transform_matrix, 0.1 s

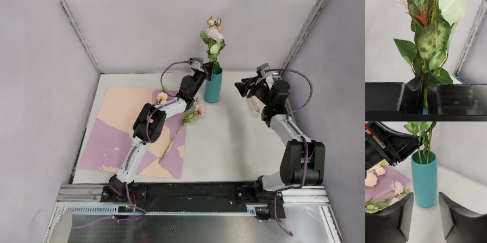R 442 -224 269, 81 58 -2, 58 -81 -1, 40. L 575 -103 260, 77 -50 38, -60 -77 20, 3. Camera -180 22 962, 51 2 -86, 1 -100 -2
right matrix: 0.021 0.580 0.814 0.442 0.000 -0.815 0.580 -0.224 1.000 -0.012 -0.017 0.269; gripper: 0.040
left matrix: -0.198 -0.602 0.774 0.575 0.385 -0.773 -0.504 -0.103 0.901 0.198 0.385 0.260; gripper: 0.003

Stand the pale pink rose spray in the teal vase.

right gripper: 0.046
left gripper: 0.040
